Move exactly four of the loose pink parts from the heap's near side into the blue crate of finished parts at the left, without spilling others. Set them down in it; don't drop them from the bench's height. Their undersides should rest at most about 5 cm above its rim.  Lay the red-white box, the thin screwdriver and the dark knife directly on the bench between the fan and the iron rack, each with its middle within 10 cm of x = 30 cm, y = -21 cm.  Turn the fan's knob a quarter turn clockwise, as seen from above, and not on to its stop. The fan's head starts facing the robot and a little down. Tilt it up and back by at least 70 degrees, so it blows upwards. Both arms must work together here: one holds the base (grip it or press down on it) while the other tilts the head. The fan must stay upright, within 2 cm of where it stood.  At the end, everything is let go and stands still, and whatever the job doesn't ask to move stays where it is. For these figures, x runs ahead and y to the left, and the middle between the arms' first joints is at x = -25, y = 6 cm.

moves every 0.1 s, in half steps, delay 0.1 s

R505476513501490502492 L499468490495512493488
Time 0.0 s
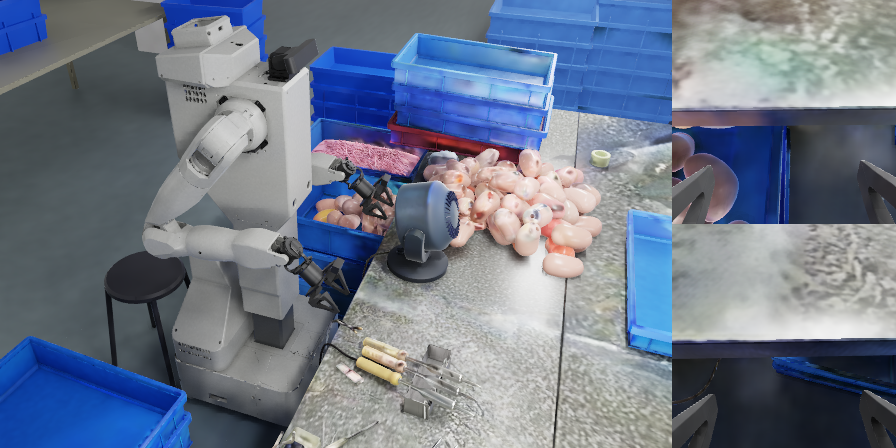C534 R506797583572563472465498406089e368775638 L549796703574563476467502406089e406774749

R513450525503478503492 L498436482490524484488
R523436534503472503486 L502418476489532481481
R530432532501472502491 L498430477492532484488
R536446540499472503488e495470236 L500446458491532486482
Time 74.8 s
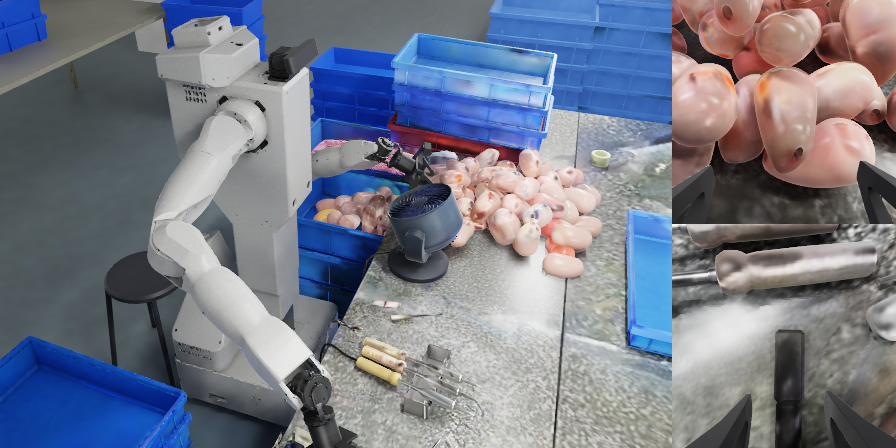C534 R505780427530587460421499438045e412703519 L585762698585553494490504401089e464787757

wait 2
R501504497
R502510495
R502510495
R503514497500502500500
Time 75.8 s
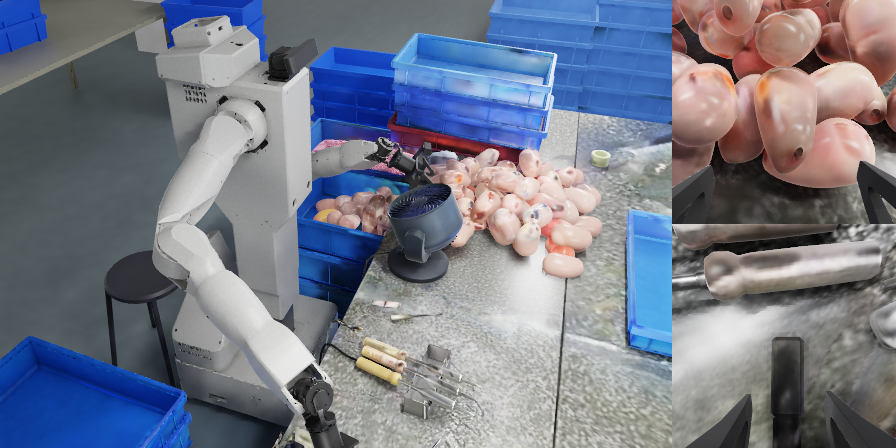C534 R506783426530586459421498439045e414705519 L585762698585553494490504401089e464787757

R500514500
R500516500
R501516502
R501512502
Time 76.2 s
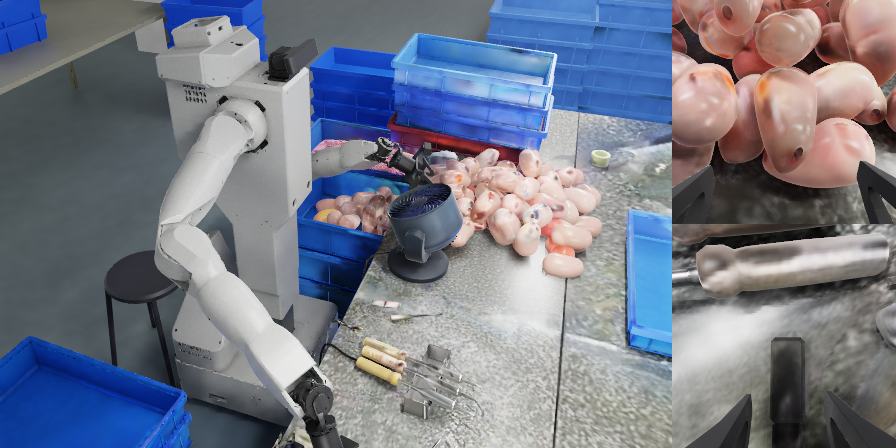C534 R506786425530586459421499439045e415706519 L585762698585553494490504401089e464787757

R499514503
R500514500
R500512500
R498514501
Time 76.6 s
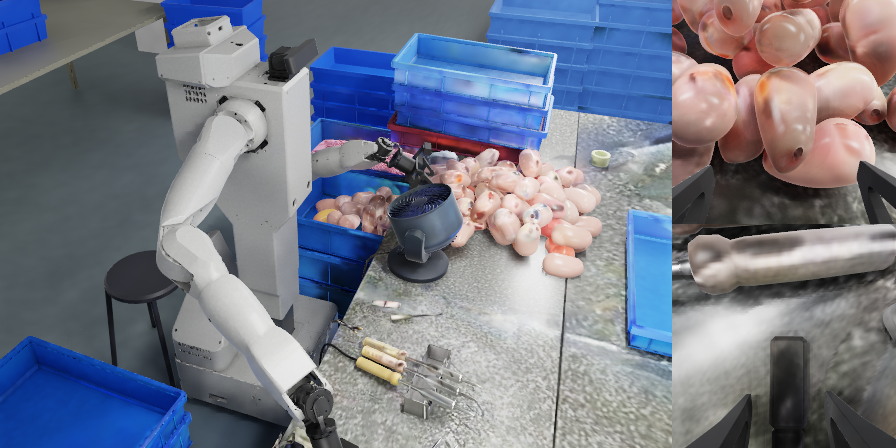C534 R506788425530586459421499439045e416706519 L585762698585553494490504401089e464787757

R501516502
R500500500
R500500500
hold
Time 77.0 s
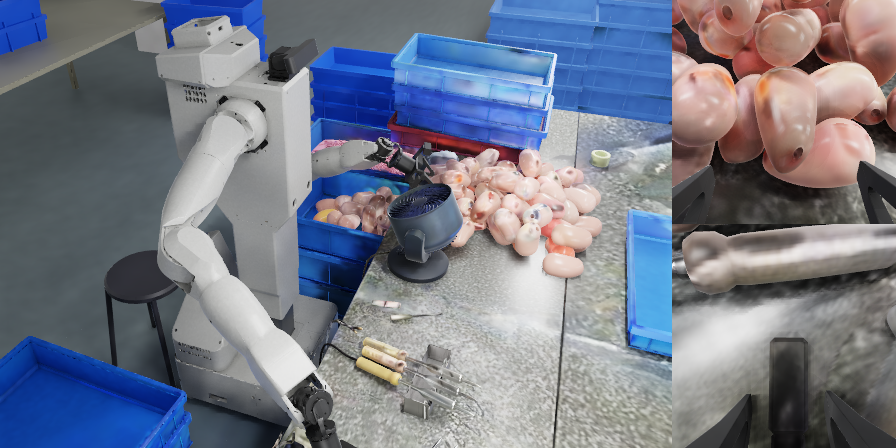C534 R506789425530586459421499439045e416707519 L585762698585553494490504401089e464787757

hold
R501502502500500500467
R501502502500500500466
R498500501500500500479
R497500499500500500491
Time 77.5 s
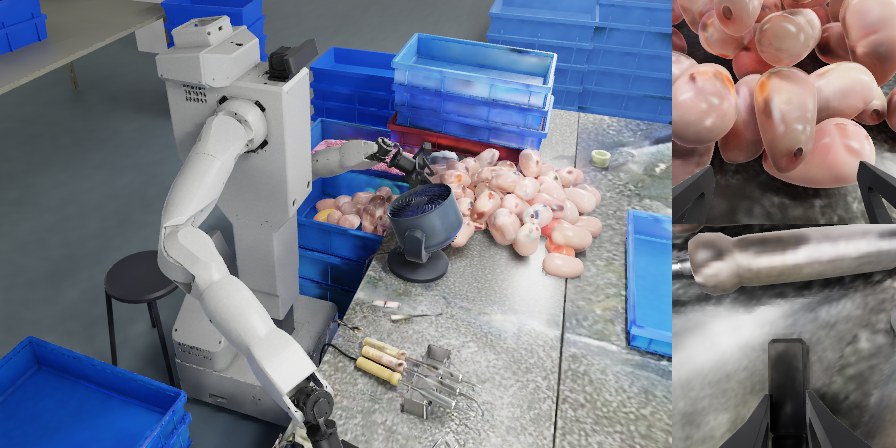C534 R507789425531586460421500439022e417707519 L585762698585553494490504401089e464787757

R497500499500500500491
R498500501500500500491
R497466499
R497434499
R499408498
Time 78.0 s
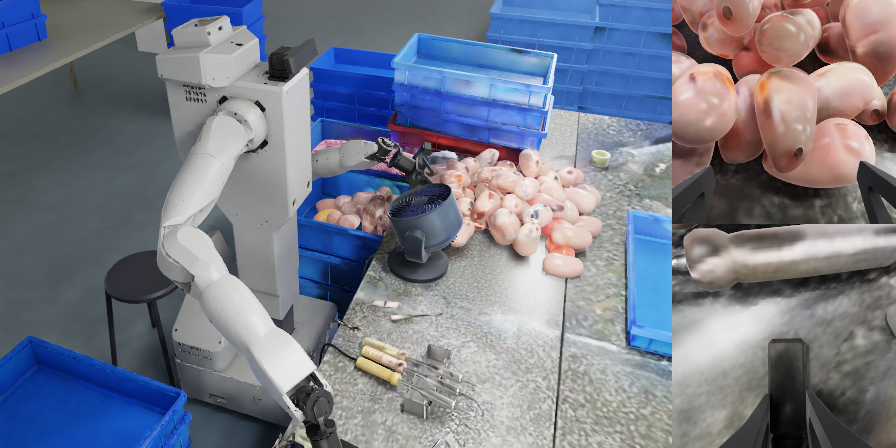C534 R505788426529587460421498439022e416706519 L585762698585553494490504401089e464787757

R505392490
R506428494
R504470499
R503494501
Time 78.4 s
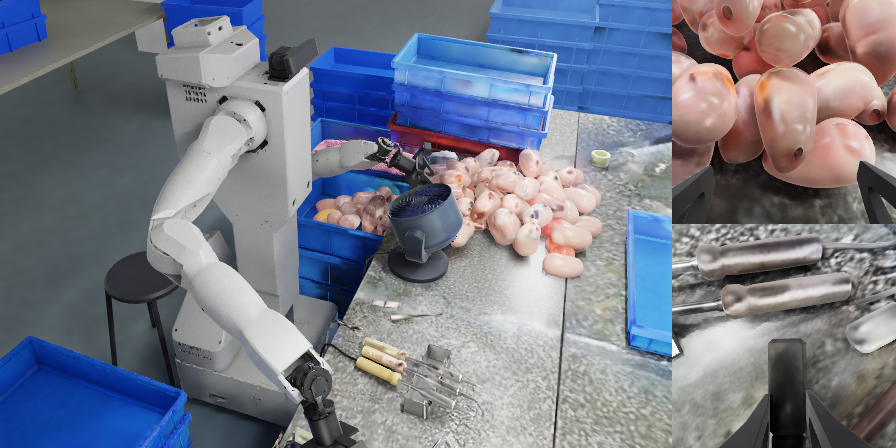C534 R505772424530586459420499440022e412701519 L585762698585553494490504401089e464787757

R504502505
R503500503
R503498503
hold
hold
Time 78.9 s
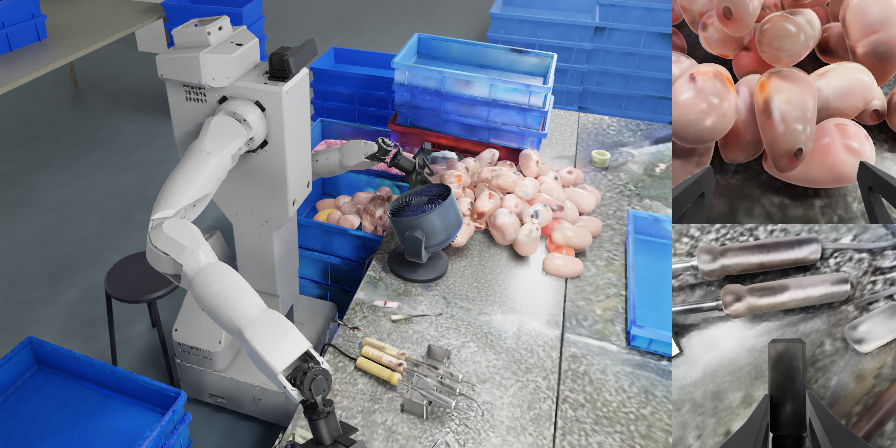C534 R505772425530586459420499439022e412701519 L585762698585553494490504401089e464787757

hold
hold
R511486524500498500490
R521472548500494500490
R527468552502492499490
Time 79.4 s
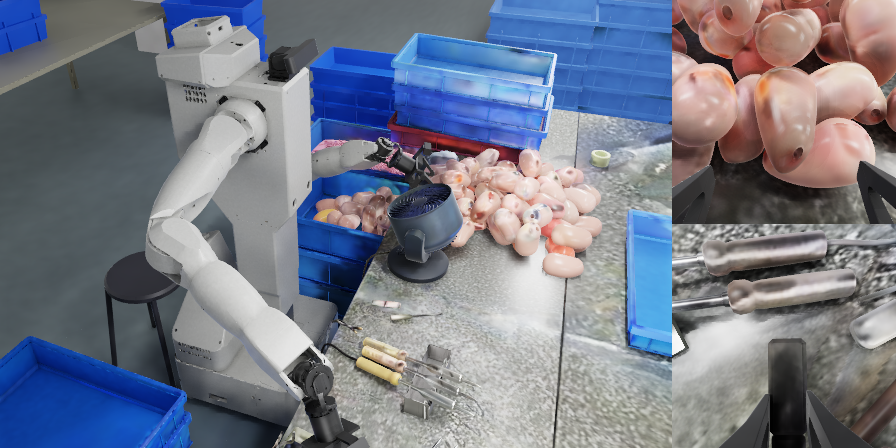C534 R507772428530586460421498439022e411701519 L585762698585553494490504401089e464787757

R519466548500492500490
R519464553499492498490
R514468544
R515476548499494498490
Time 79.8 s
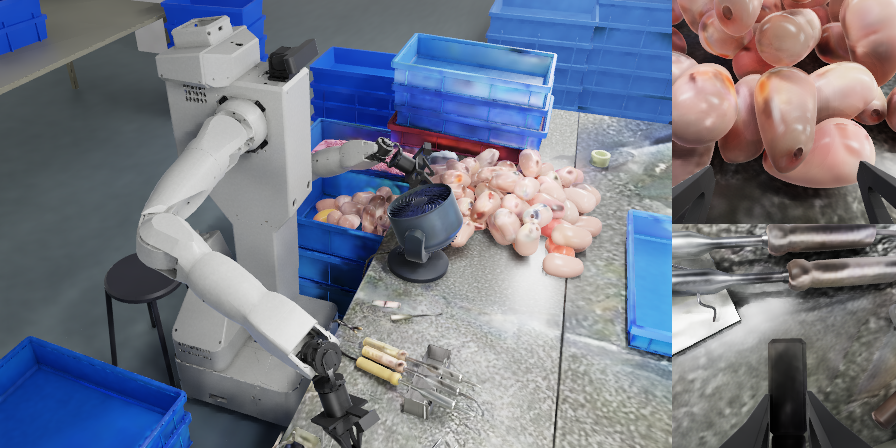C534 R511767440532587463425499434022e406698519 L585762698585553494490504401089e464787757

R515482559498492501490
R511486547500494500490
R510492545499494498490
R508494552497492499490
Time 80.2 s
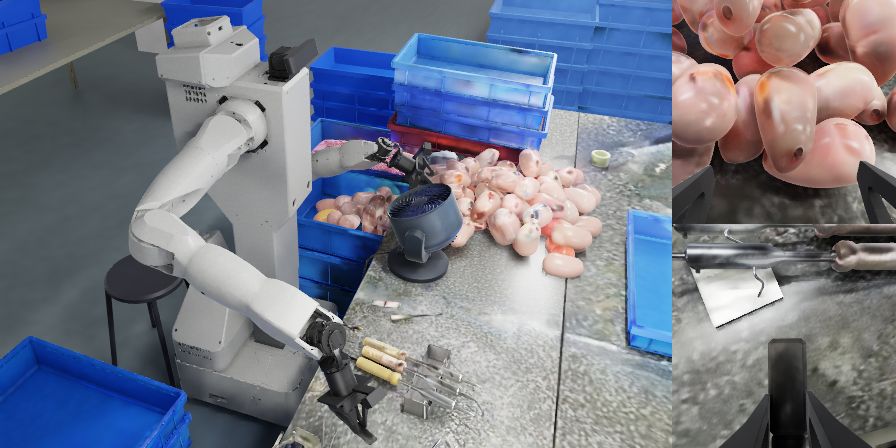C534 R514765450533587465428499430022e402696519 L585762698585553494490504401089e464787757

R507496566497490499490
R508500569500490500490
R507504568500492500490
R505506568500492500490
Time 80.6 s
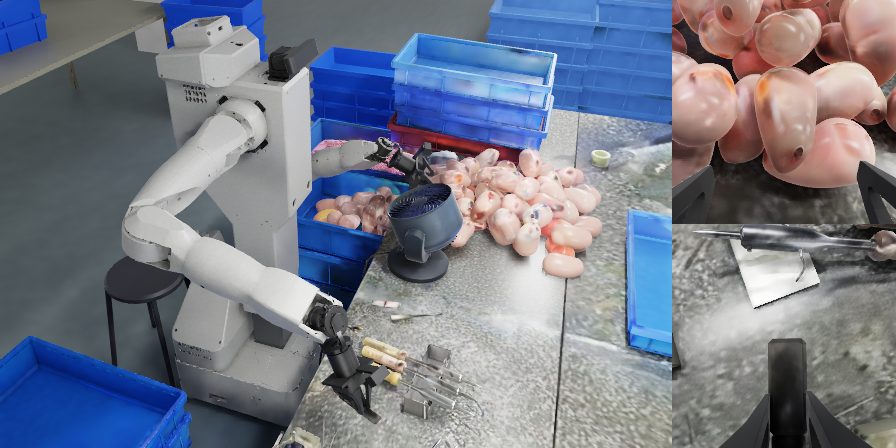C534 R517764462536587466433499426022e399694520 L585762698585553494490504401089e464787757

R506504570500490500490
R507502568500490500490
R507502568497492499490
R507502568497492499490
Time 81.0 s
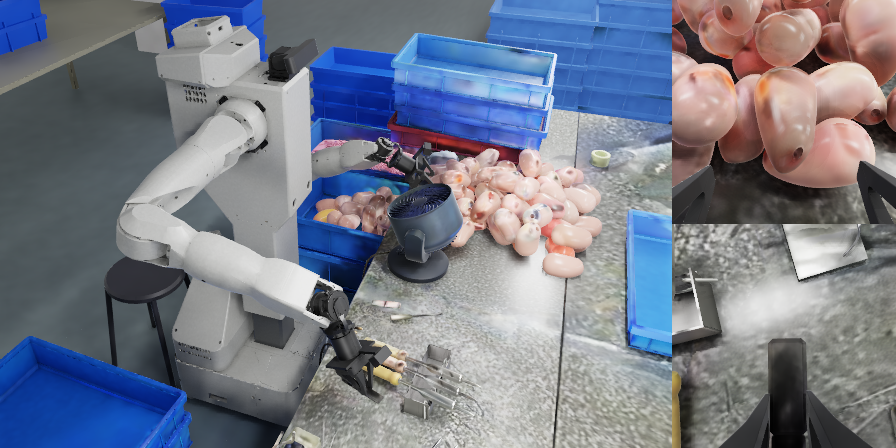C534 R519765475538587469438499422022e396693520 L585762698585553494490504401089e464787757

R506504570500490500490
R508504569500490500490
R509504567500490500490
R510504571500490500490
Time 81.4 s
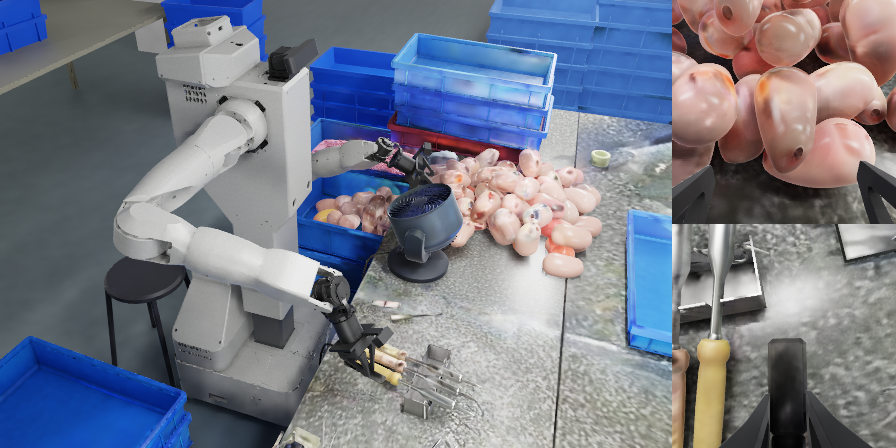C534 R521765489540587471443499418022e395693521 L585762698585553494490504401089e464787757

R512504570500490500490
R517504570499488498490
R520506567499488498490
R522508568500486500490
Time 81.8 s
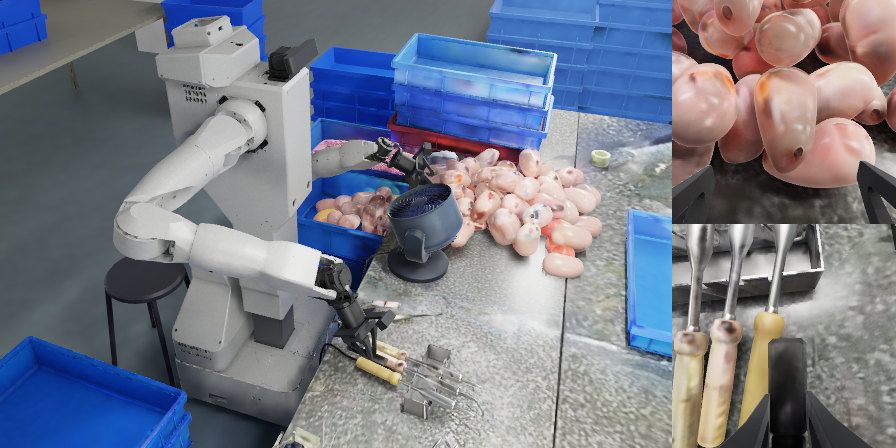C534 R523766504543587475450500413022e395693521 L585762698585553494490504401089e464787757

R529508568500484500490
R531508570500484500490
R533508569498484501490
R535510568498482501490
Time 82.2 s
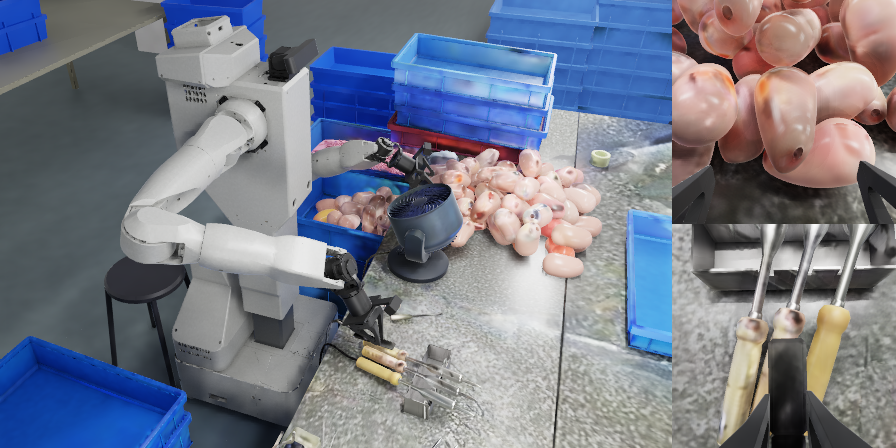C534 R529767517545587479459500409022e399695520 L585762698585553494490504401089e464787757

R539510567500480500490
R538510565500482500490
R538510565500482500490e536536500
R539512567500480500490e537540502
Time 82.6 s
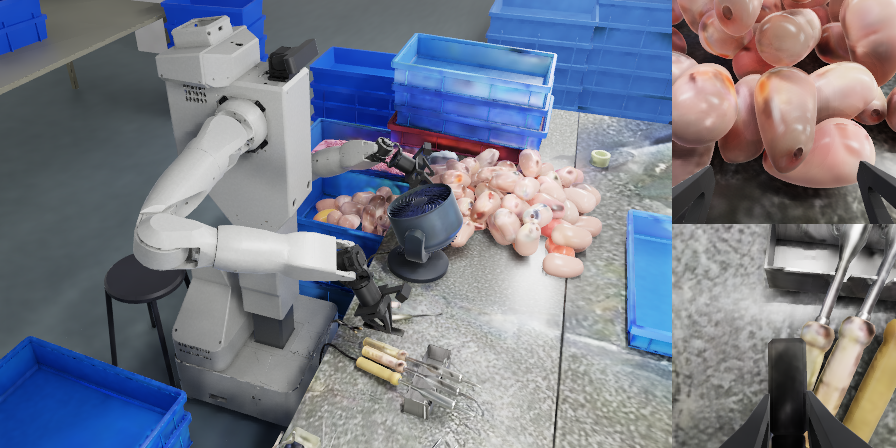C534 R535769529547587484470500405022e406699519 L585762698585553494490504401089e464787757

R537528567500480500490e539546503
R533550575501480502490e546548503
R525566570503486503490
R512560545503494503490
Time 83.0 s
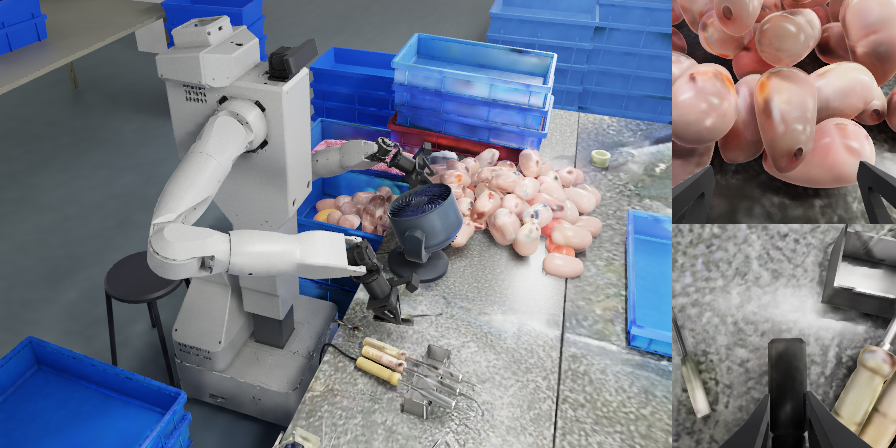C534 R542771537550586488479498402022e411705519 L585762698585553494490504401089e464787757

R509540518
R508518497
R506518500
R505520502
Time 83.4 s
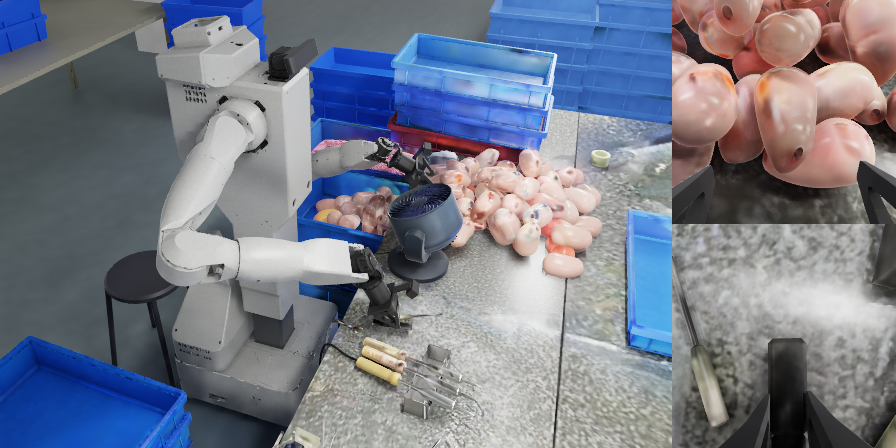C534 R542782545547588491482500402022e415710520 L585762698585553494490504401089e464787757

R505520502
R501522504
R502514499
R504512499
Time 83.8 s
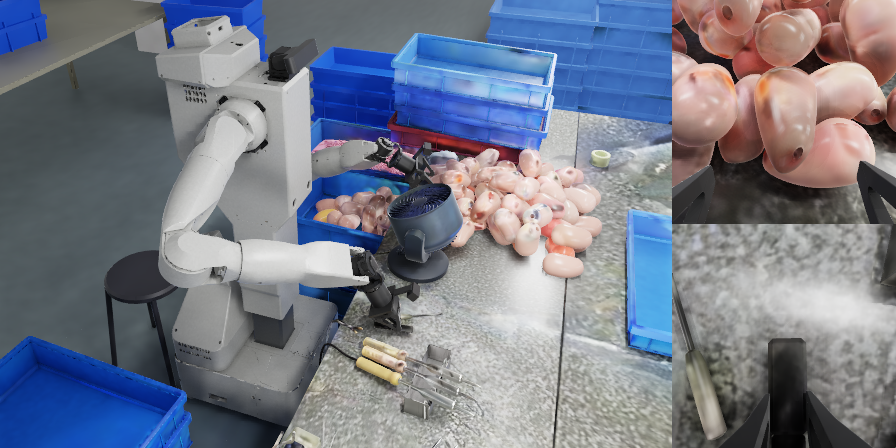C534 R543785545548587491482499402022e416711520 L585762698585553494490504401089e464787757

R504512499
R502512499
R500512500
R502510499
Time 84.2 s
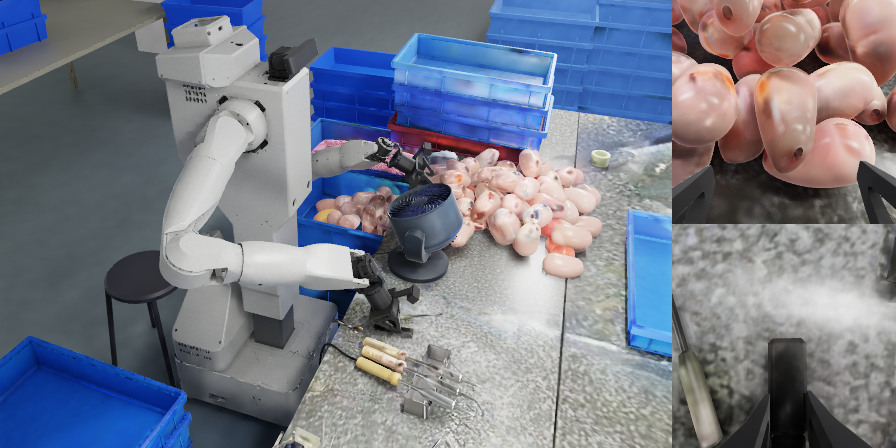C534 R543787545548587491482499402022e417712520 L585762698585553494490504401089e464787757

R504506499499500498518
R504502499499500498518
R502500499499500498514
hold
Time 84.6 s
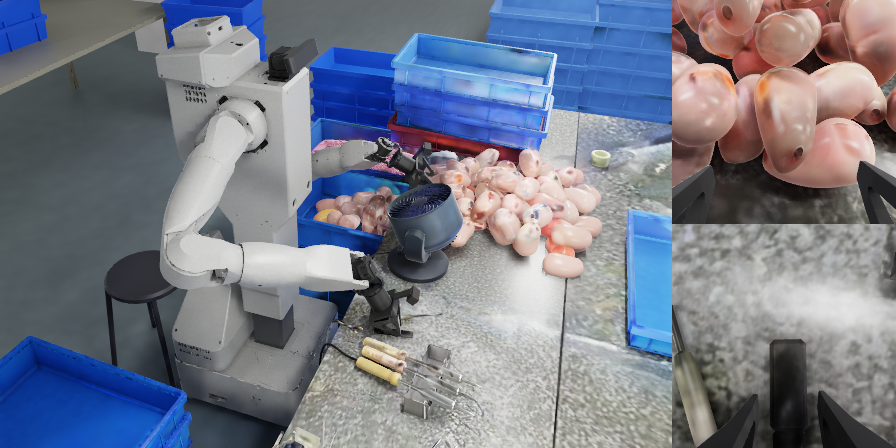C534 R543788545548587491482499402037e417712520 L585762698585553494490504401089e464787757

hold
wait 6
R496470499 L517508500498500501494
R490442497 L535516498496502499494
R489430493 L542516498
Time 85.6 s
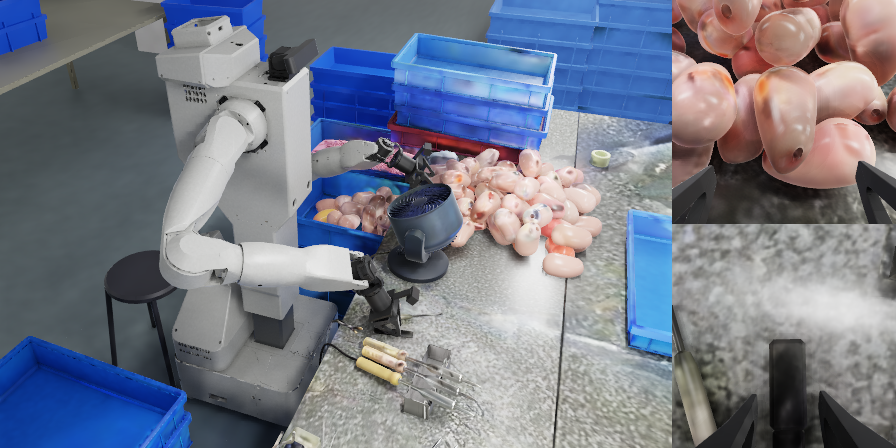C534 R542787545548587491482500402038e416711520 L586763698584553493490503401085e464787757

R481424483497496497500 L541508502497500499494
R462432484497494499500 L539506501497500499494
R447438483500494500500 L537506497
R462458482 L527504499
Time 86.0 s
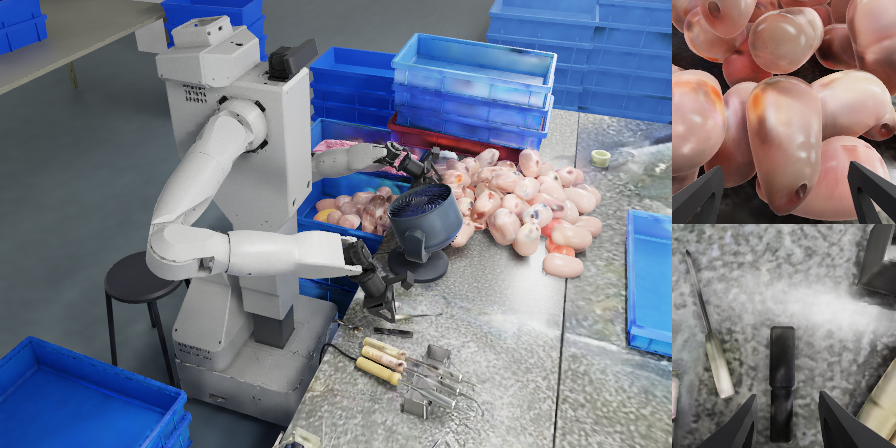C534 R539775544549587492485500401038e410705519 L592766698584553492489501401077e468786758

R465454481498496501500 L523502498
R460446489498492501500 L522504496
R451436488500492500500 L524506496
R464452477 L518502498
